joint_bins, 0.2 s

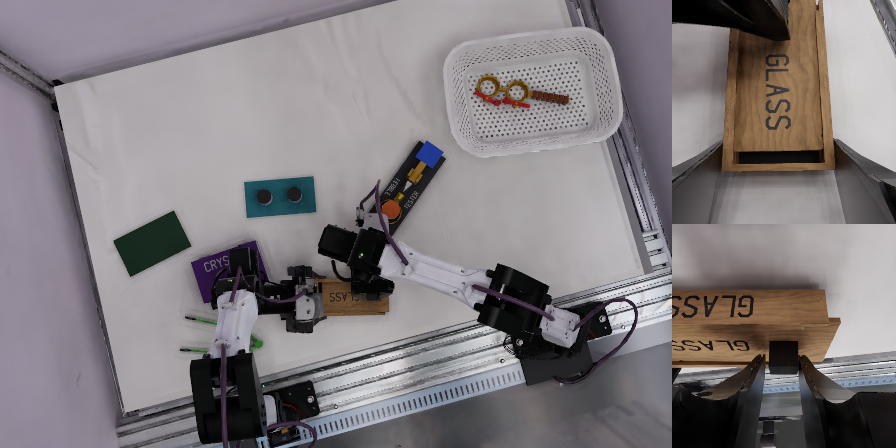R joints 55 127 99 -69 -11 67, 172 44 41, -21 1 -98, -23 -97 4, 20. L joints -8 100 41 -45 63 104, 190 142 28, -22 -88 -42, -97 24 0, 76. Camera 219 108 1322, 8 -2 -100, -26 -97 0

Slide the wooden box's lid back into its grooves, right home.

128 127 127 134 126 129 25 128 128 128 128 128 128 200
